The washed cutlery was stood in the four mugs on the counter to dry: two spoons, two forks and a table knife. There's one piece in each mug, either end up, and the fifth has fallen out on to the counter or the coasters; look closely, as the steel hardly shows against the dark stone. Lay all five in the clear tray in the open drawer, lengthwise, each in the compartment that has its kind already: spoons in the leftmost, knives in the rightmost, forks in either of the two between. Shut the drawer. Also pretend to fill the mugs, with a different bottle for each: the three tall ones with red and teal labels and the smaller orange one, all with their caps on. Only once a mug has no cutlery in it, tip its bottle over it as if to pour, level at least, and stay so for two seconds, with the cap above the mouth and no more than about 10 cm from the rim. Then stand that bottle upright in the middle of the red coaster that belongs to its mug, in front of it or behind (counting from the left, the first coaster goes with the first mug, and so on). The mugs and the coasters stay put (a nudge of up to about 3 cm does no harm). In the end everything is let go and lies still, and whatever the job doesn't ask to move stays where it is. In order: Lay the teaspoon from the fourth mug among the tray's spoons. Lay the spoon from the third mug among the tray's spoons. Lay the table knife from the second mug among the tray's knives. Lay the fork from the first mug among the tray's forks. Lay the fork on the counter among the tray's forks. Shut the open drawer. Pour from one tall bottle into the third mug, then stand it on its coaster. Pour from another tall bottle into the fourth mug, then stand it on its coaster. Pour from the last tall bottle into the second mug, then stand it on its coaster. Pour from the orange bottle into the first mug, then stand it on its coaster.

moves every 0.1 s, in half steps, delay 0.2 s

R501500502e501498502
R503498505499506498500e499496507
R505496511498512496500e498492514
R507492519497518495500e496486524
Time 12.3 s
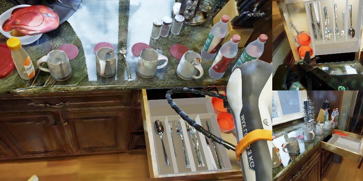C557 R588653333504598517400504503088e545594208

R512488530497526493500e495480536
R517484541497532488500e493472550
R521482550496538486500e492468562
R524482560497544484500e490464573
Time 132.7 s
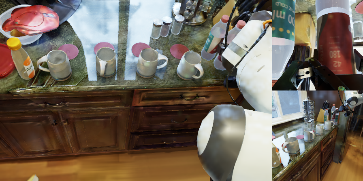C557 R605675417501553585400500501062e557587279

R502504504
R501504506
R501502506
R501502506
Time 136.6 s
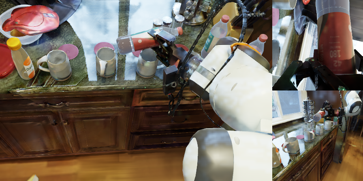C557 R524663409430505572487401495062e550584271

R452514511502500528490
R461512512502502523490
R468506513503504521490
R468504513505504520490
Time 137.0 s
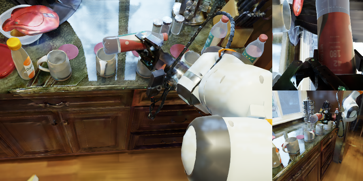C557 R513667409428495570504400497062e551586278

R468504513504504518490
R475504512505504515490
R481504511506504513490
R484502514506504513490
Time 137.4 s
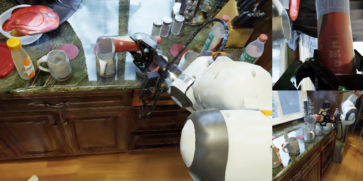C557 R508669409428490569512401499062e551587282

R486500513505504511490
R484500514505504511490
R485498516505504511490
R490496516506506508490
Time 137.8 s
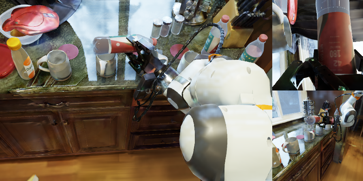C557 R505670409428487569517401499062e552588284

R496494515507506506490
R501492515506506504490
R501492517506506504490
R503490516506506504490
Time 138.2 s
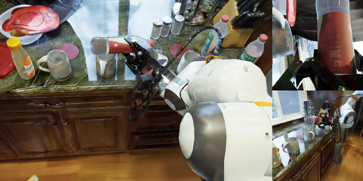C557 R503671409429485568520402499062e552589286

R503492516505506502490
R502494513505504502490
R500498509
R503500505
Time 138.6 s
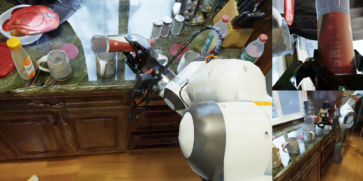C557 R504670410430484569521402498062e552589286

hold
hold
hold
hold
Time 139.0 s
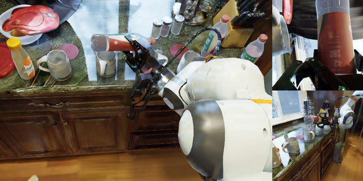C557 R504670411431482570521402496062e552590287

R496498497
hold
hold
hold
hold
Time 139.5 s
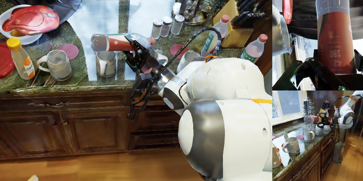C557 R504670411431482570521402496062e552590287

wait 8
R509486514506498484490
R516474530510496471490
R522470543515494457490
R525470548517494448490
R525476548518494445490
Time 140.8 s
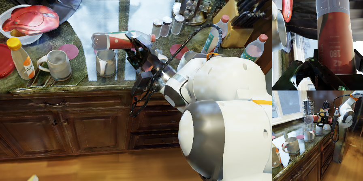C557 R505668413429484569515401492062e552590287

R525482548518494445490
R524488546517492443490
R525494548517492443490
R525498548519494442490
